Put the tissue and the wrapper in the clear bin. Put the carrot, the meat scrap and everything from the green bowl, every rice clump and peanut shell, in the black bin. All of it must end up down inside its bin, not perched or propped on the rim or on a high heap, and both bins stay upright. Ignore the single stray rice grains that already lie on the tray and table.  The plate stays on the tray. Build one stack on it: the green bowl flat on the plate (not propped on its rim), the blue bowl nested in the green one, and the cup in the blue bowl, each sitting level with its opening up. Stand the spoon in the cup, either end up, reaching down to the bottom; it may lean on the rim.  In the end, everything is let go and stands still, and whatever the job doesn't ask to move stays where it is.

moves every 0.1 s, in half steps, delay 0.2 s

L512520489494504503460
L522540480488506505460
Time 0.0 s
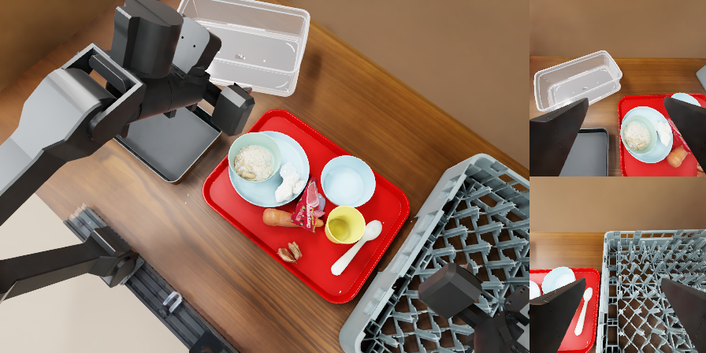C572 R578620249548565559577501436087 L487618329551562559576499435087

L542574463471510515464
L552598450456512523486
L557612441449510530506
L557612441447508534500
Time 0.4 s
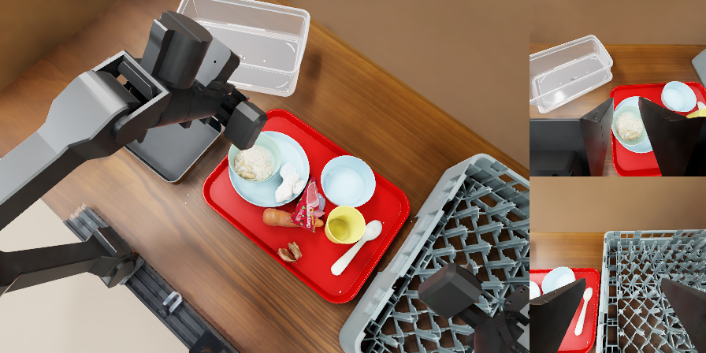C572 R578620249548565559577501436087 L494631322547577543572494431037

L558616442448506538500
L555616445453504540500
L554616446461502538500
L552612448468504537500
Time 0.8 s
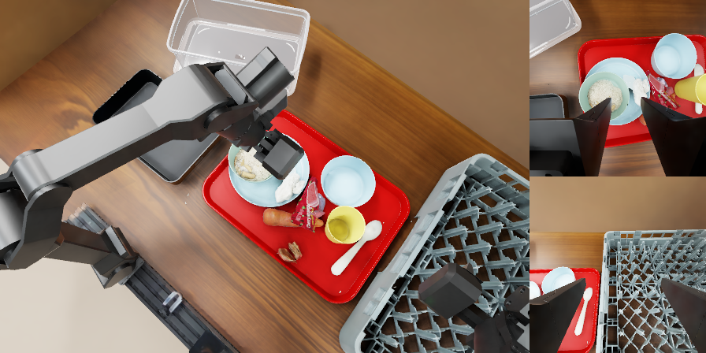C572 R578620249548565559577501436087 L505655310525596510572488432034

L539588462480504526500
L528564475489504515500
L513532491
L507510496
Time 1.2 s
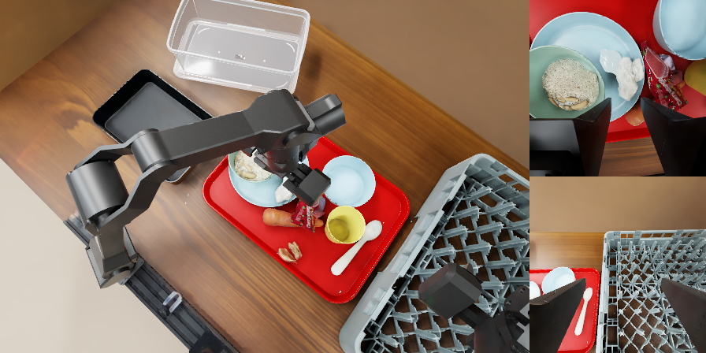C572 R578620249548565559577501436087 L512673302506600494572492431034

hold
hold
L503518500501502499500
L504536499500506497500
L504550496
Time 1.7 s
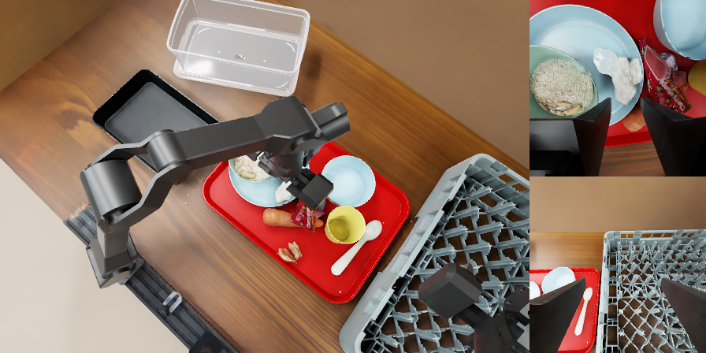C572 R578620249548565559577501436087 L513676301506600494572492431034

L504552496
L504536499
L501524499
L501508499
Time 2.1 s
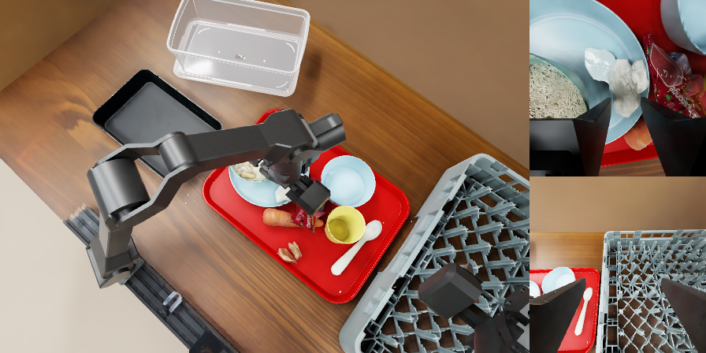C572 R578620249548565559577501436087 L514685300506600494570491429034

L501504499
hold
hold
hold
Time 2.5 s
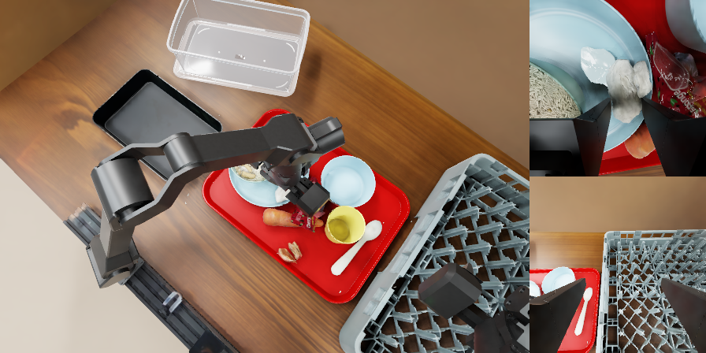C572 R578620249548565559577501436087 L514686300506600494570491429034

hold
L500500500500502500467
L499500501500500500467
L500500500500500500480
L500500500500500500482
L500500500500500500482
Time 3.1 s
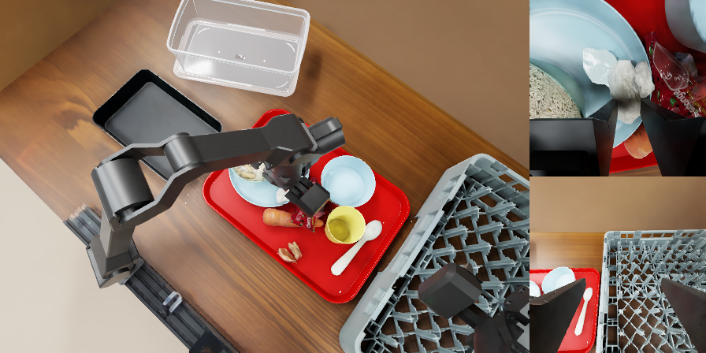C572 R578620249548565559577501436087 L514686300506600494570491429020

L500500500500500500482
L500494500
L500488500
L503474497
L504462496
L507460493
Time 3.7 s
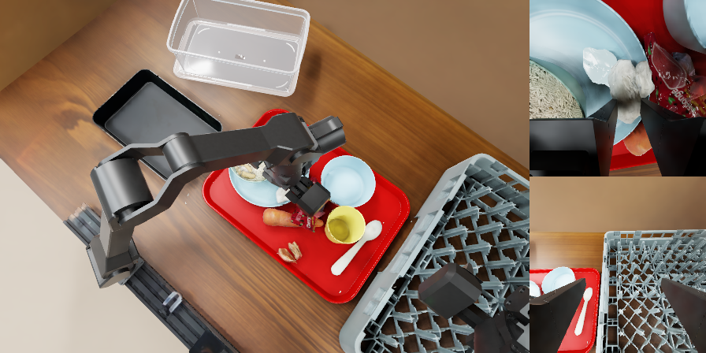C572 R578620249548565559577501436087 L514684300506600494570491429020

L509466492
L506482495
L503494497
hold
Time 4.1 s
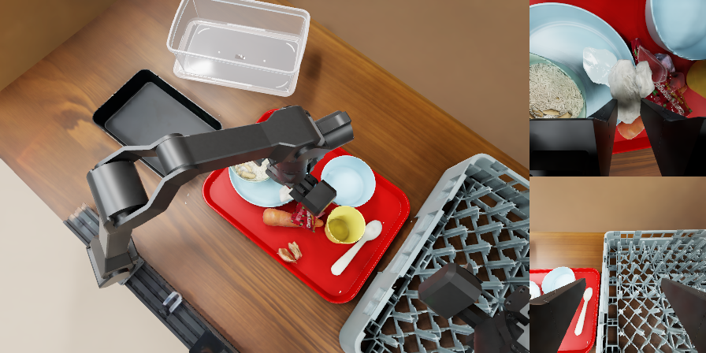C572 R578620249548565559577501436087 L516677299506600494570491429019

hold
L502478520501496499490
L506456540501492499490
L509434570503484495490
L511424590505478490490
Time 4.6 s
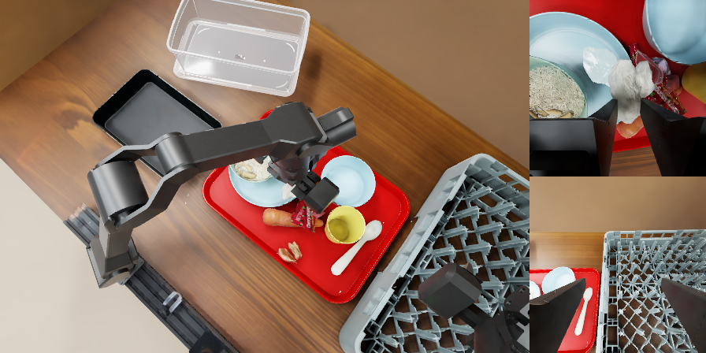C572 R578620249548565559577501436087 L517673303508600495572490431019

L510426607508474485490
L508430614510476481490
L502442619514476479490
L499450625515474478490
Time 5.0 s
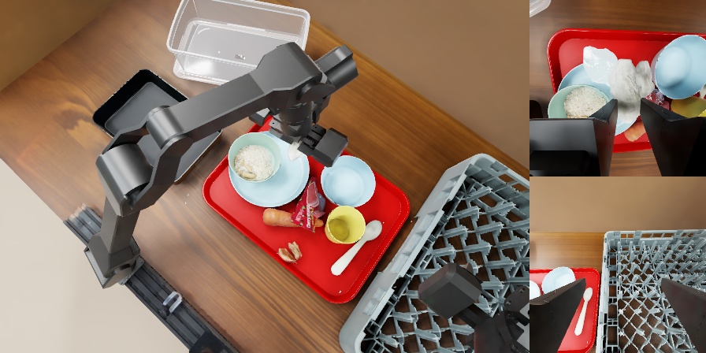C572 R578620249548565559577501436087 L519659323517599502581487443019

L495462629517474477490
L490472630518476475490
L480484631520476477490
L473492632521476478490
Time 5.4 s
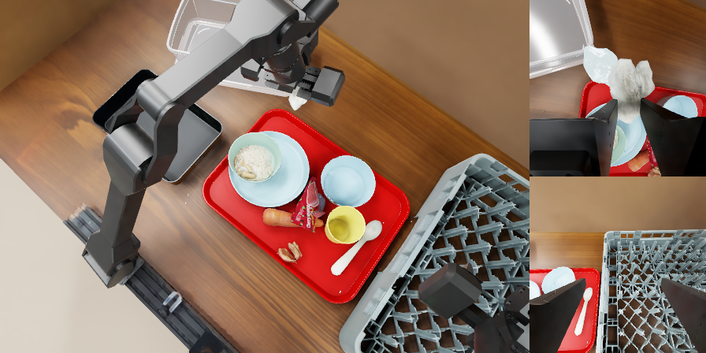C572 R578620249548565559577501436087 L518651349531594517587479456019

L461508627519476483490
L451518622518476484490
L438542607508476490490
L430562593499478496490
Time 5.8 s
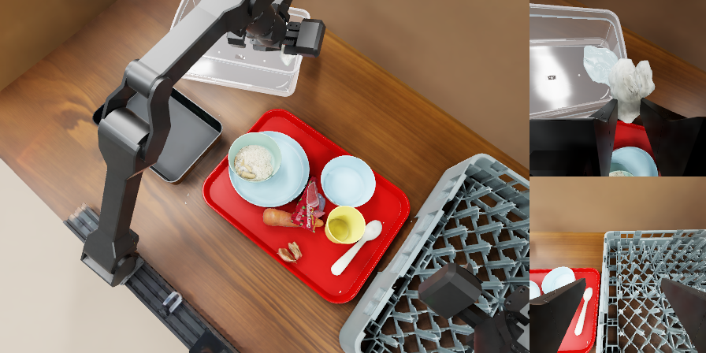C572 R578620249548565559577501436087 L511652375538585535591473468019

L438590566486482505490
L449610545475488511490
L479604522478494509490
L501592507484500506490
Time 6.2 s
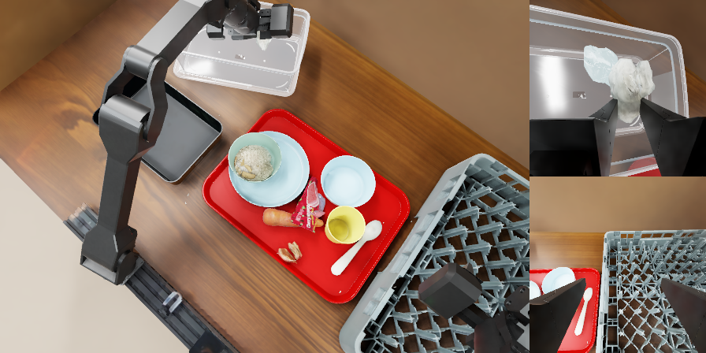C572 R578620249548565559577501436087 L498670389532589533595473482019

L513560502491502502490
L511536501
L506512500
hold
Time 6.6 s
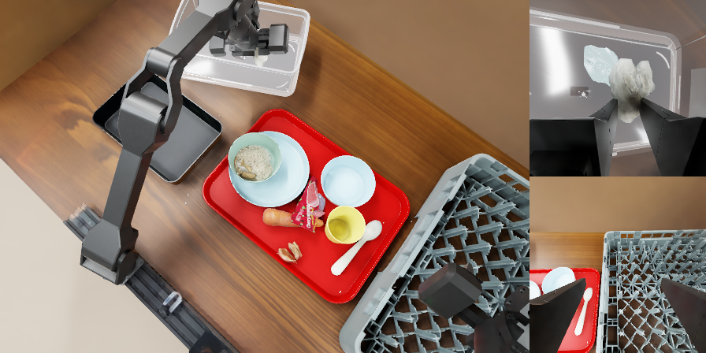C572 R578620249548565559577501436087 L499683389529592527595474484019

hold
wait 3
L500498500500500500519
L500500500500500500519
L493480493500500500517
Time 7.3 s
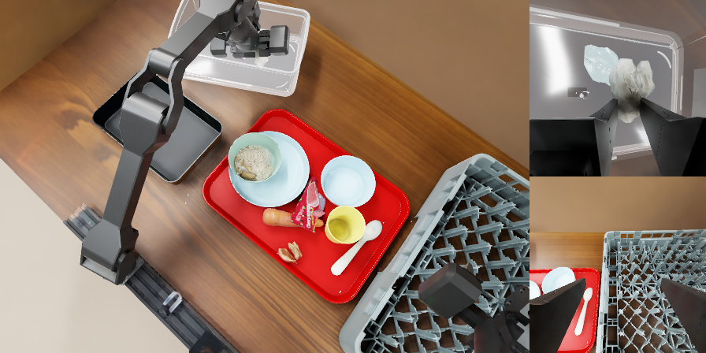C572 R578620249548565559577501436087 L499684389529592527595474484020

L486460488
L482448483
L481448485
L489470488
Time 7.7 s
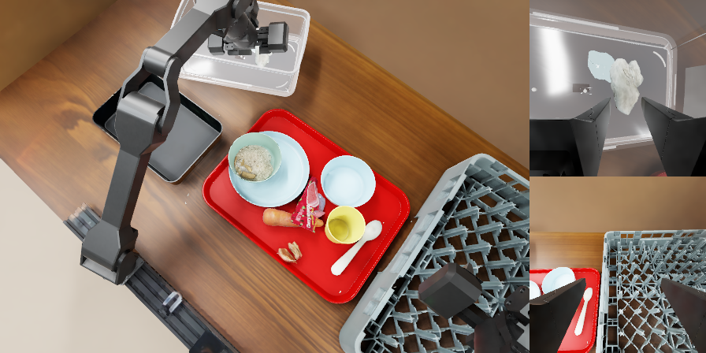C572 R578620249548565559577501436087 L497677388530592527595474484036

L496492496
hold
hold
hold
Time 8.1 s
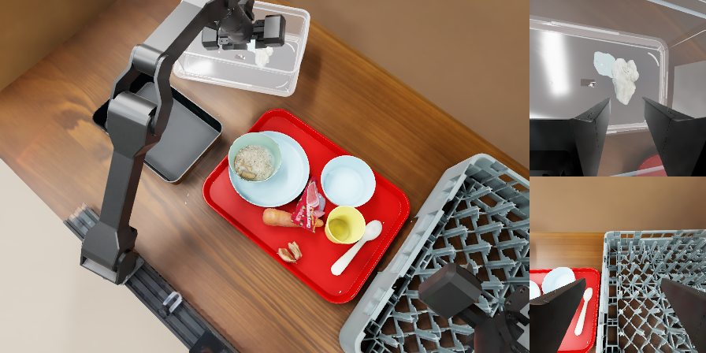C572 R578620249548565559577501436087 L496673387530592527595474484036

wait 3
L500478492501502501495
L502454485505506503495
L507434451518516505500
L513424421527524506500
L517446396531530507500
L519462386534534507500
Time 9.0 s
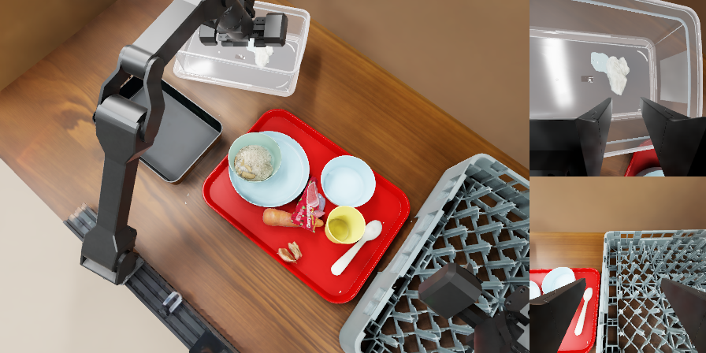C572 R578620249548565559577501436087 L497662378530590533594479472030

L518484373536538508500
L520496367538540506500
L517508364539540505500
L517516364538542503500
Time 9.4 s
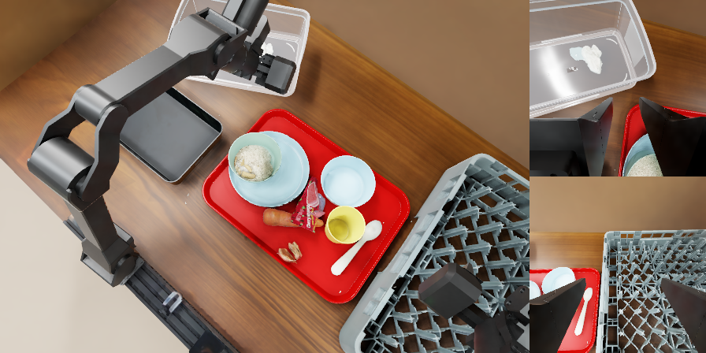C572 R578620249548565559577501436087 L501657353537582545583493445030

L516526365537544502500
L513532365537544502500
L507540370534542499500
L502544374530540497500
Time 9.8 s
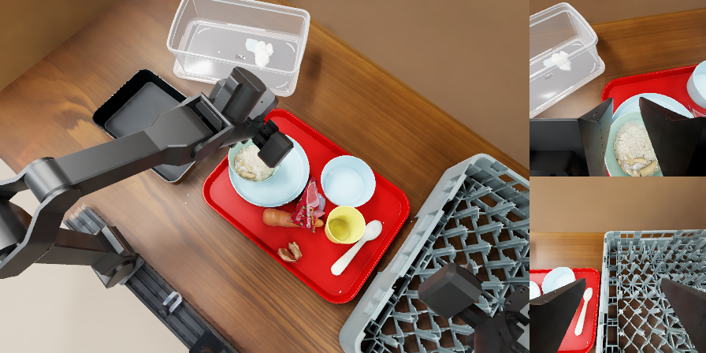C572 R578620249548565559577501436087 L504661325551570550562511422030

L497542404519530497500
L495536429511522498500
L496516469506510497500
L498504489
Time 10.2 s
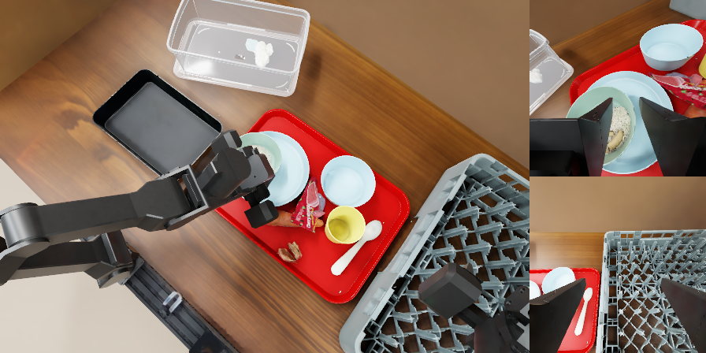C572 R578620249548565559577501436087 L504670304563561547543522413030

L499496501
hold
hold
hold
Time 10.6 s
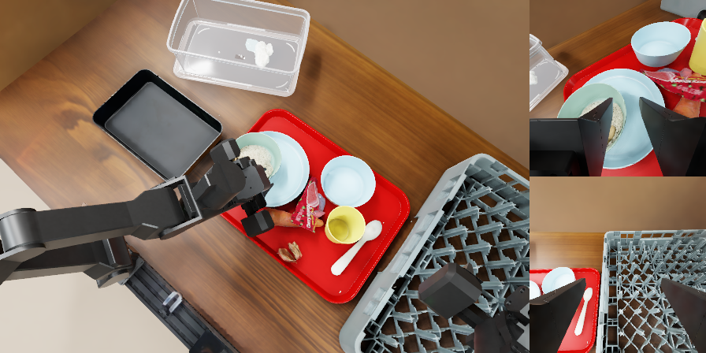C572 R578620249548565559577501436087 L503670303565560547542523412030

hold
L504518507
L508534512
L508546517
L510548518
L506534513
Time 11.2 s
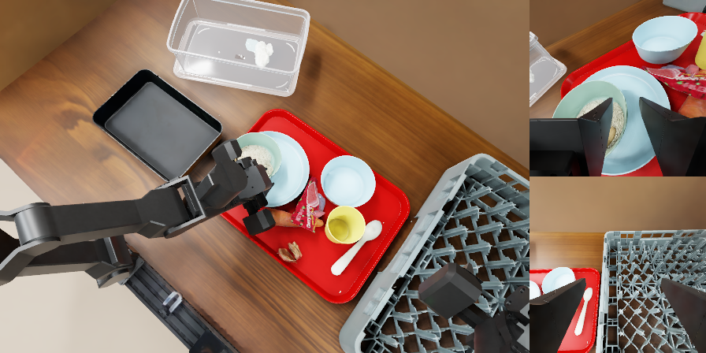C572 R578620249548565559577501436087 L504676305564560547542523412030

L504518507
L503508503
hold
hold
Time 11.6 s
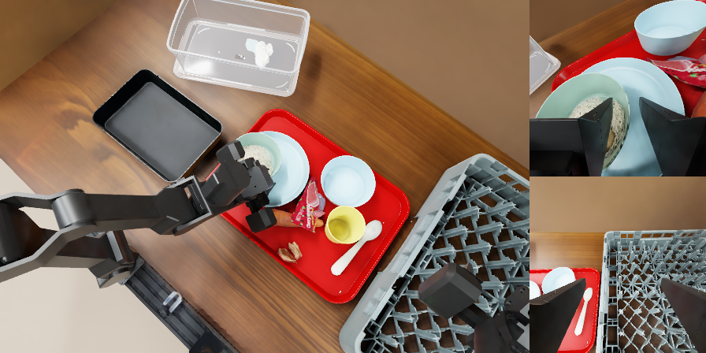C572 R578620249548565559577501436087 L505681307564560547542523412030

hold
hold
L500500500501500501471
L500500500500500500471
L500500500500500500485
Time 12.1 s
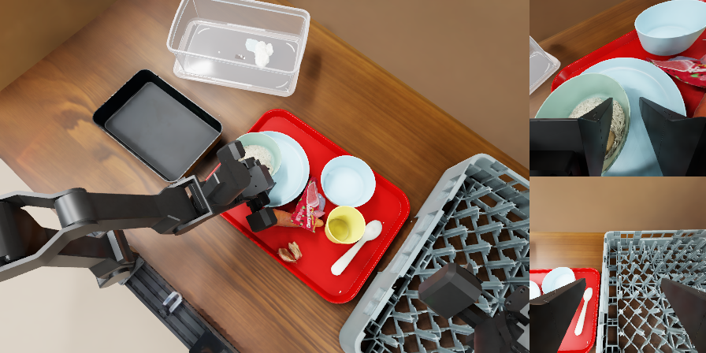C572 R578620249548565559577501436087 L505680307565560547542523412015

hold
hold
hold
L500494500
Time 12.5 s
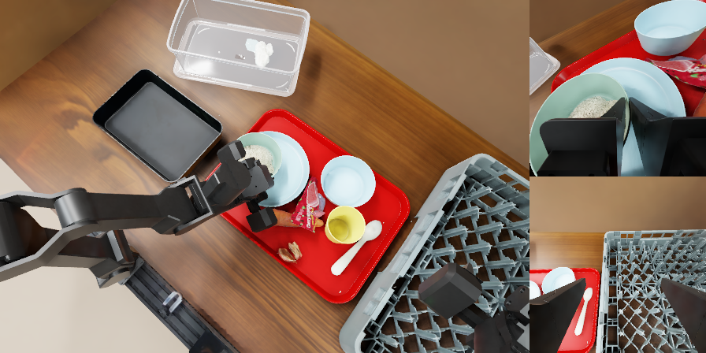C572 R578620249548565559577501436087 L505680307565560547542524412003

L500490500
L500472500
L500460500
L500458500
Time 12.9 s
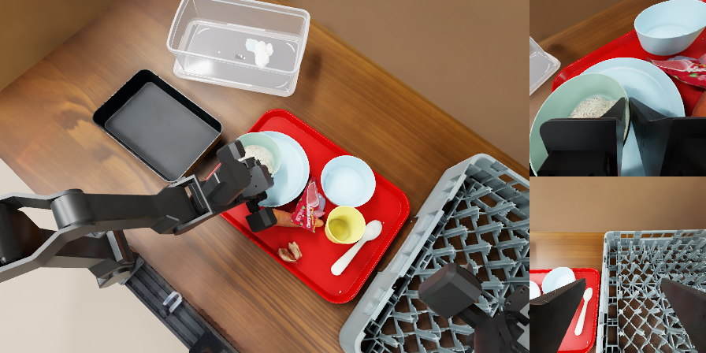C572 R578620249548565559577501436087 L505678306564561547542523412003

L500466500
L500480500
L500490500
hold
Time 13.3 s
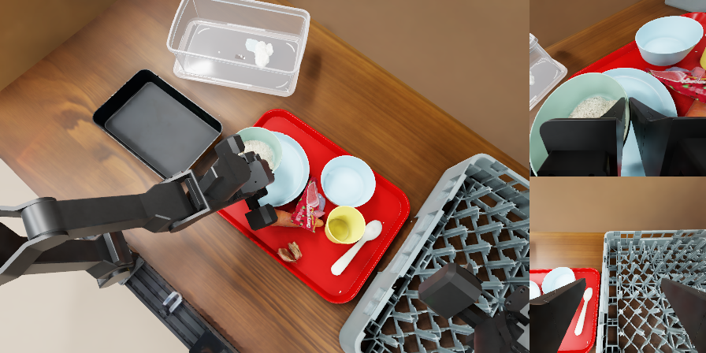C572 R578620249548565559577501436087 L505672306564561547542524412003

hold
hold
L501496501
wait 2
L487484512497494497498
L473470524496486496498
L442456552489468485498
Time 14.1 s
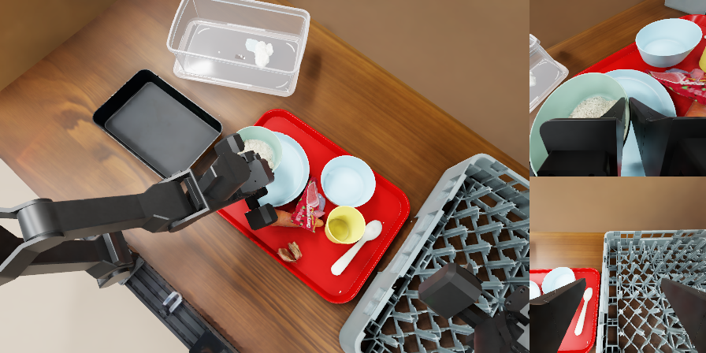C572 R578620249548565559577501436087 L504671307564560548543523413003

L417452575483452475498
L400454590478438466498
L398460589477432459498
L395462592477428451498
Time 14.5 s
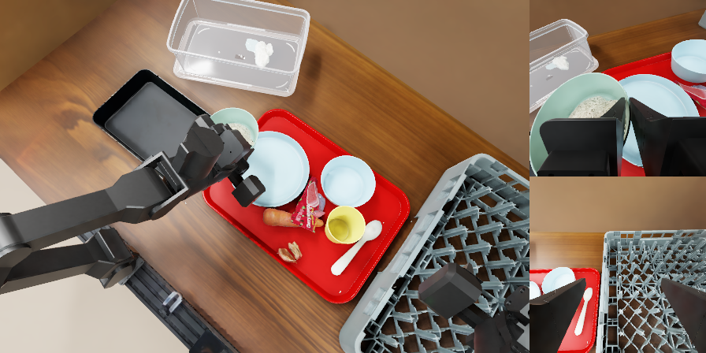C572 R578620249548565559577501436087 L490662321556557560570507429003

L395462592477428445498
L395464592479428438498
L395466592482428433498
L402478585487432428498
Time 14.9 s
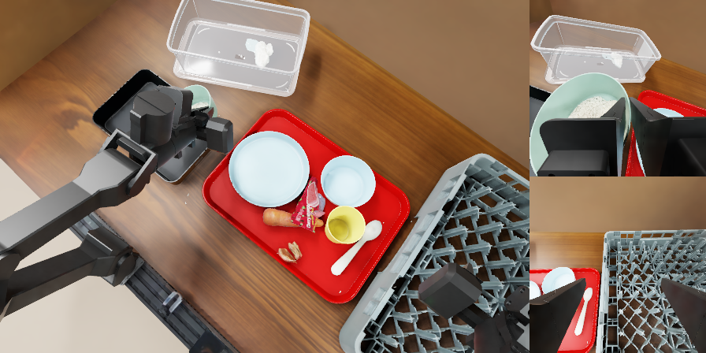C572 R578620249548565559577501436087 L469654340539550578591467475003

L408488580490434426498
L422502560494444427498
L430510544498450429498
L439514522501458435498
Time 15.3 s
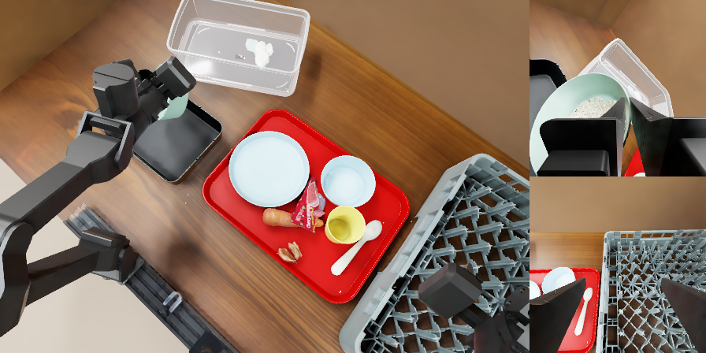C572 R578620249548565559577501436087 L450651356521540589564426518003

L444512510502464439498
L449508500503468444498
L449506494504470445498
L451508490504472445498
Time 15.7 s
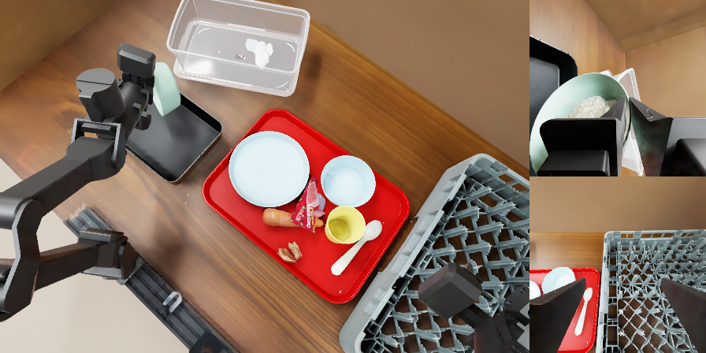C572 R578620249548565559577501436087 L438653359511532594521407529003

L451510488504474445498
L454512485506474446498
L457514482506474446498
L459520478506476446498
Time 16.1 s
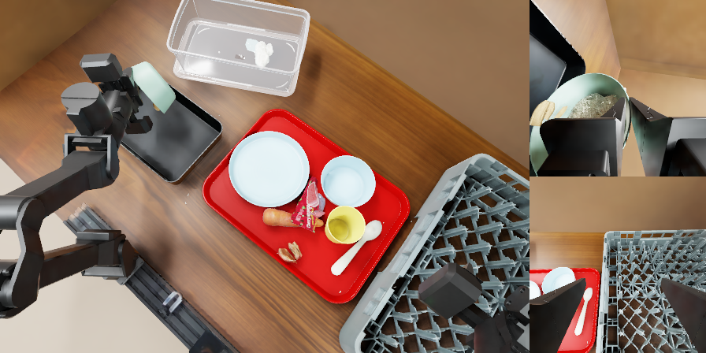C572 R578620249548565559577501436087 L428654357502526597479406526003

L459522478506476446498
L463528477506478446498
L464526478507480445498
L474522483507484456498
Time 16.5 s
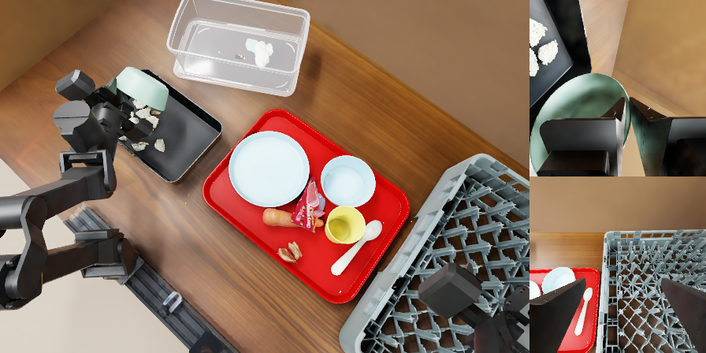C572 R578620249548565559577501436087 L420658352493522597443419514003

L482518486505488466498
L493510493501494483498
L495504497
hold
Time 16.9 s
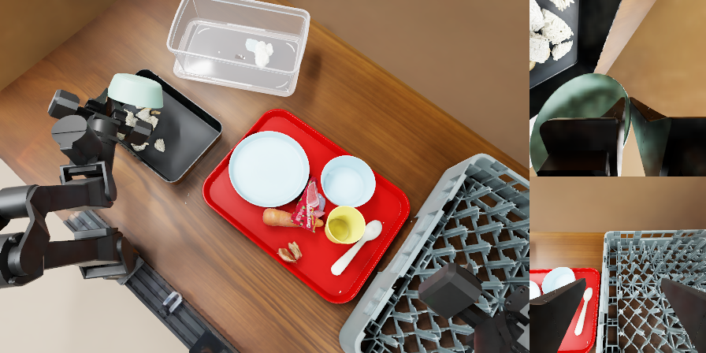C572 R578620249548565559577501436087 L416661349489521597423436505003

hold
hold
hold
L517492498498508513498
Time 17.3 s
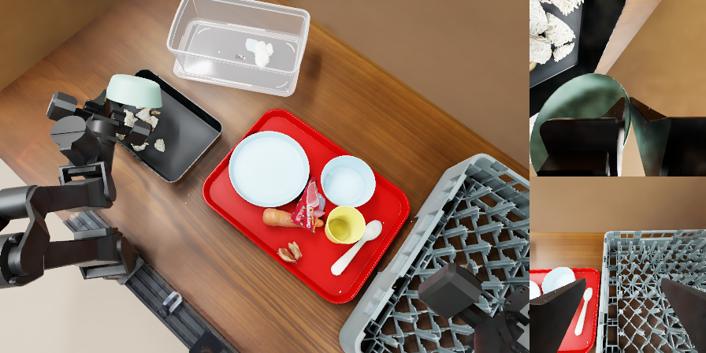C572 R578620249548565559577501436087 L416662349488522597424436505003

L536482495496516525498
L572466478496532552498
L600456464495546572498
L613456452500554584498
L613460447505556584498
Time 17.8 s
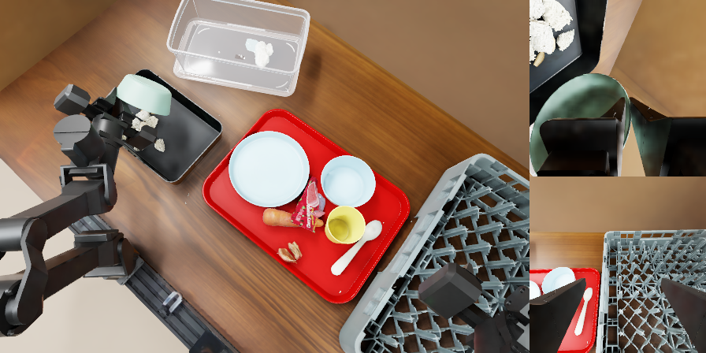C572 R578620249548565559577501436087 L429655346503523597451415521003

L613468444511560581498
L609474445514562581498
L609482445520564579498
L606488445524564578498
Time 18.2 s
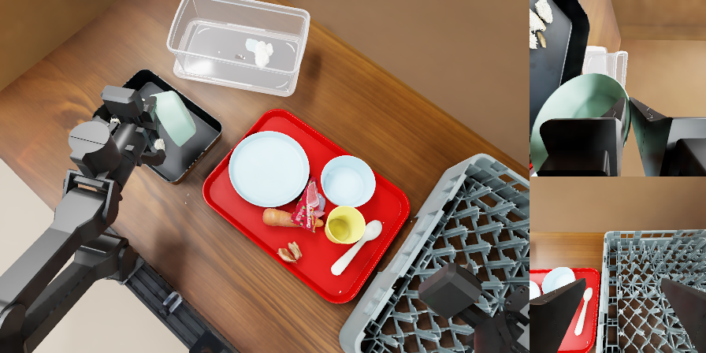C572 R578620249548565559577501436087 L452648335530527591515404523003

L605500443529564574498
L605508443532566574498
L603520445534566571498
L602522446539566567498
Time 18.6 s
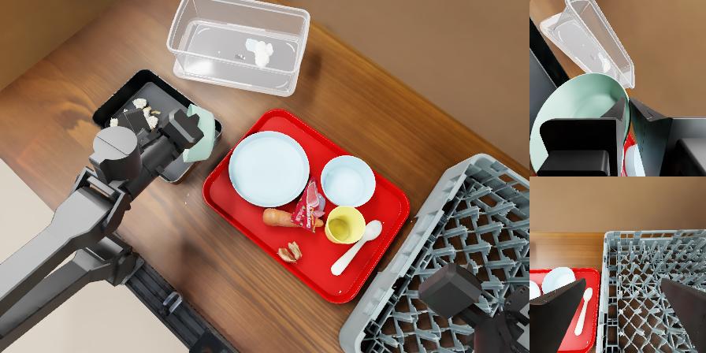C572 R578620249548565559577501436087 L474647323556534576565425486003

L599536446542566565498
L599542446545568565498
L596560446546568563498
L595568447549568561498
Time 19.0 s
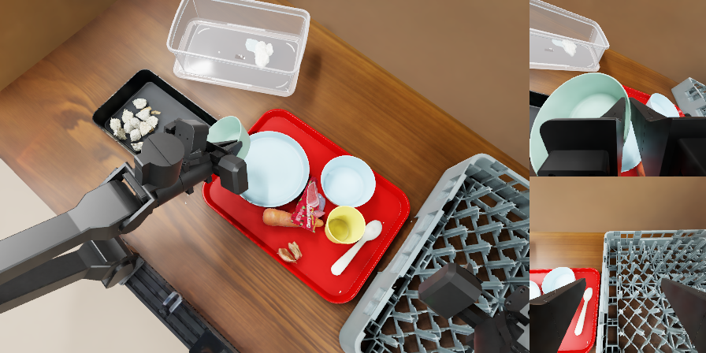C572 R578620249548565559577501436087 L494654312570545555570470436003

L579588456547562552498
L564598467546556545498
L535584482528534528498
L515560492512514513498
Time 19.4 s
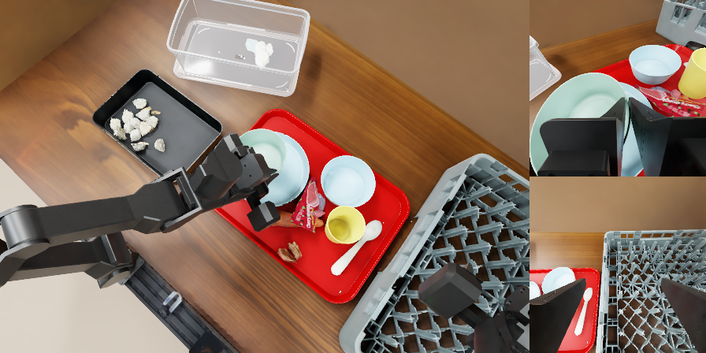C572 R578620249548565559577501436087 L510671303572557539537516408003

L501536501
L500520500
L500508500
L499504499
